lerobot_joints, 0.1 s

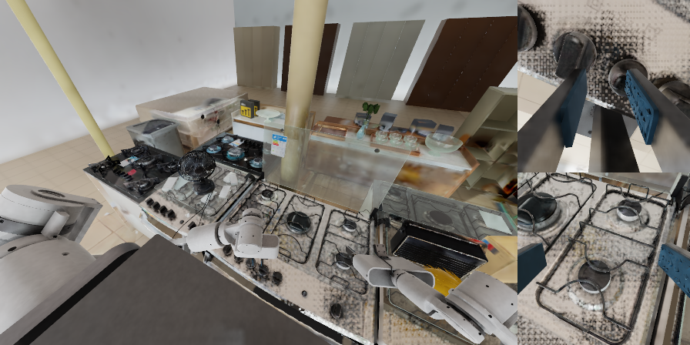R joints -45 67 27 -107 16 69 46, 515 -144 168, 70 32 -64, 41 -91 0, 94. L joints 54 94 -33 -93 -26 112 -89, 345 196 59, 8 0 -100, 42 -91 3, 30. Torso joints 368. Base. Head 28 38. Camera 49 25 770, 70 38 -60, 48 -88 0
{"right_j1.pos": -45.4, "right_j2.pos": 67.0, "right_j3.pos": 27.5, "right_j4.pos": -107.3, "right_j5.pos": 16.3, "right_j6.pos": 69.0, "right_j7.pos": 46.2, "right_grip.pos": 100, "left_j1.pos": 53.8, "left_j2.pos": 93.8, "left_j3.pos": -32.8, "left_j4.pos": -92.9, "left_j5.pos": -26.2, "left_j6.pos": 112.1, "left_j7.pos": -88.6, "left_grip.pos": 32, "t1.pos": 368.0, "forward.pos": 0.0, "left.pos": 0.0, "turn_left.pos": 0.0, "pan.pos": 28.0, "tilt.pos": 37.9}

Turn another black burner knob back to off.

{"right_j1.pos": -45.4, "right_j2.pos": 67.0, "right_j3.pos": 27.5, "right_j4.pos": -107.3, "right_j5.pos": 16.3, "right_j6.pos": 69.0, "right_j7.pos": 46.2, "right_grip.pos": 100, "left_j1.pos": 54.6, "left_j2.pos": 95.7, "left_j3.pos": -33.9, "left_j4.pos": -91.8, "left_j5.pos": -23.8, "left_j6.pos": 112.7, "left_j7.pos": -91.5, "left_grip.pos": 32, "t1.pos": 368.0, "forward.pos": 0.0, "left.pos": 0.0, "turn_left.pos": 0.0, "pan.pos": 27.9, "tilt.pos": 37.8}
